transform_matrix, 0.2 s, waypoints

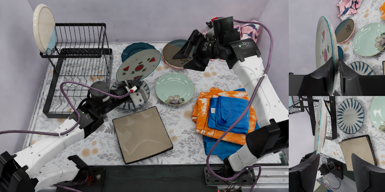R 348 -103 333, 51 60 -61, -8 -68 -73, 59. L 287 54 291, 63 -77 -10, -60 -41 -69, 9. Camera -185 18 964, 52 2 -86, 0 -100 -2
right matrix: 0.857 -0.075 0.510 0.348 -0.418 -0.681 0.602 -0.103 0.302 -0.729 -0.615 0.333; gripper: 0.059
left matrix: -0.488 -0.602 0.633 0.287 -0.493 -0.408 -0.768 0.054 0.720 -0.687 -0.098 0.291; gripper: 0.009

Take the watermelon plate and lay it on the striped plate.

right matrix: 0.876 -0.106 0.470 0.332 -0.404 -0.694 0.596 -0.096 0.264 -0.712 -0.651 0.331; gripper: 0.060
left matrix: -0.584 -0.502 0.638 0.283 -0.535 -0.353 -0.768 0.048 0.610 -0.790 -0.062 0.285; gripper: 0.000
